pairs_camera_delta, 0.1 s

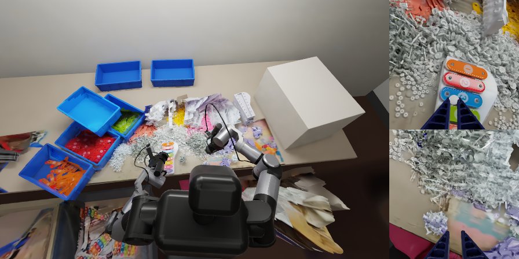R 109 155 1266, -23 39 89, 85 -36 38, 15. L -217 148 1252, -1 -40 92, 90 -41 -16, 10. Camera 1284, 2 -48 -88

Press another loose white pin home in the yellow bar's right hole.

R: position x=+28 y=-1 z=+10 rotation rx=-2.1 ry=+6.0 rz=+1.5 grip=+1 | L: position x=+14 y=+4 z=+5 rotation rx=+2.5 ry=-1.9 rz=+4.7 grip=-10
